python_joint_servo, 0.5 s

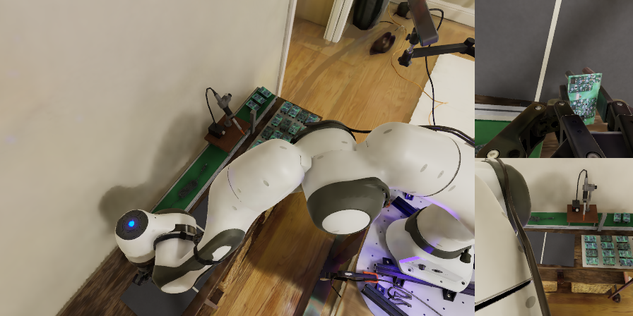R joints 24 66 15 -72 -13 144 31, 605 445 74, 3 15 -99, -14 98 14, 33. Camera 311 430 993, 27 -43 -86, -85 -53 0
arm.servo_j([0.413, 1.158, 0.258, -1.264, -0.227, 2.521, 0.544])
arm.gripper.move(0.033)

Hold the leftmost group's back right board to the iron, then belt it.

arm.servo_j([0.281, 0.955, 0.262, -1.633, -0.238, 2.679, 0.534])
arm.gripper.move(0.000)
